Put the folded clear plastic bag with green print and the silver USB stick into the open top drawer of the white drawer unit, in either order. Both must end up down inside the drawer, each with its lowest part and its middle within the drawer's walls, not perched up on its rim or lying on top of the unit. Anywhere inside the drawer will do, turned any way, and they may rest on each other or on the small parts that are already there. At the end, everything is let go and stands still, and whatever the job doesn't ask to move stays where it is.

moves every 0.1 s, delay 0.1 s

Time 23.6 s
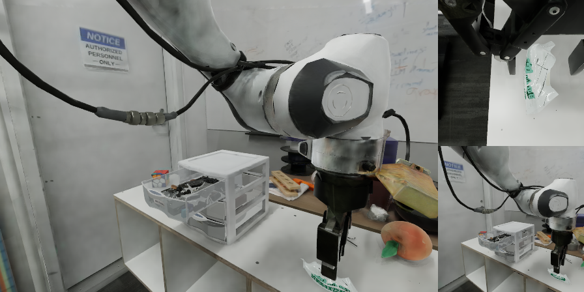C510 R548569325500600500435500424062e447455280

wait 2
R499508499
R500514499
R500516499
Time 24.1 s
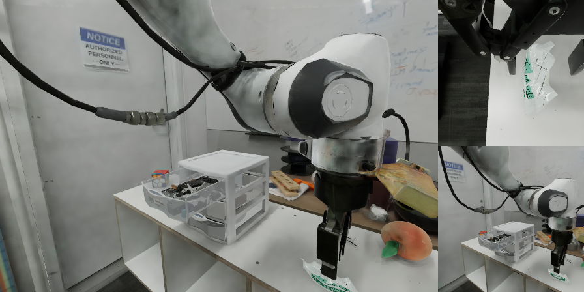C510 R548569325500600501436501424062e447455280

R500519499
R500520499
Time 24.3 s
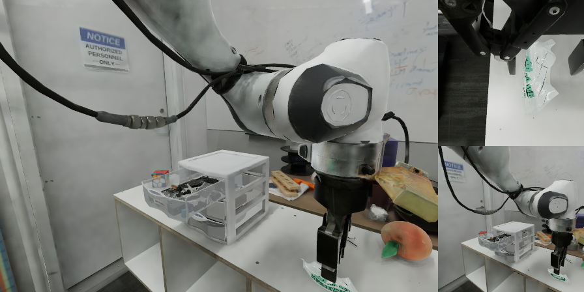C510 R548571325500600500436501423062e447456281

R500518499
R500517499
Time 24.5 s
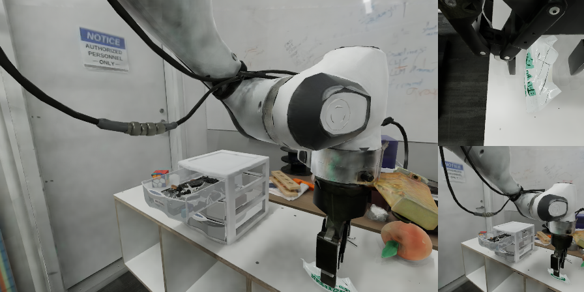C510 R548574325500600500436500423062e448457281

R500514499
R500513499
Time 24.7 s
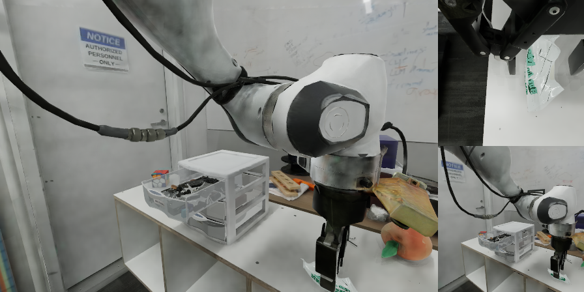C510 R548575325500600500436500423062e448458281

R501513499
R501513499
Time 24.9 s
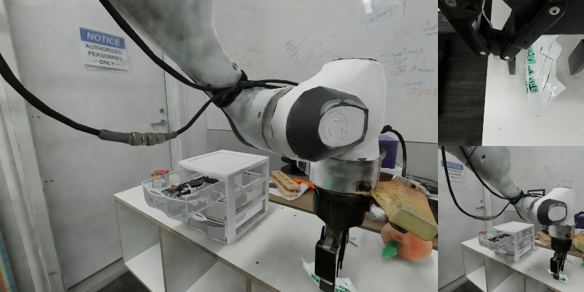C510 R547576325500600500436500423062e448458281

R501510499
R501508499
